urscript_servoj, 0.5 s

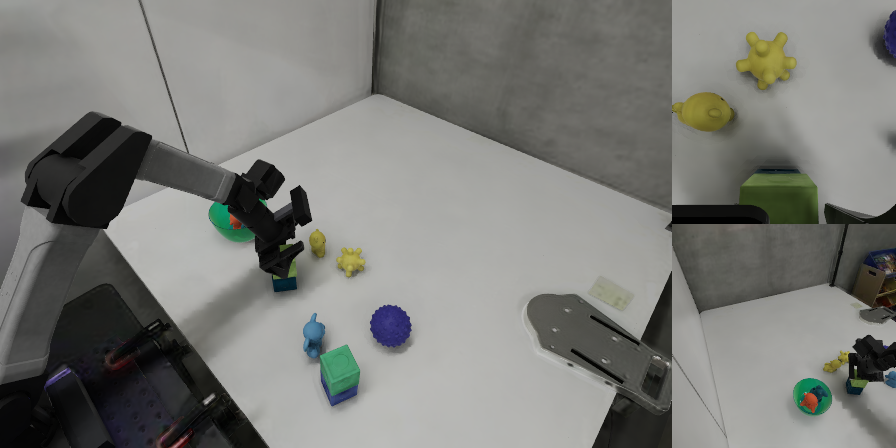R joints 11 136 89 -21 22 42, 479 59 81, 42 -30 -86, -57 -82 1, 74. Camera 172 -414 721, 52 51 -69, 70 -71 0
servoj([0.2003, 2.3714, 1.5524, -0.3678, 0.3874, 0.7259])
rq_move(0)

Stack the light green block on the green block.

servoj([0.1955, 2.3734, 1.5552, -0.3564, 0.3777, 0.7236])
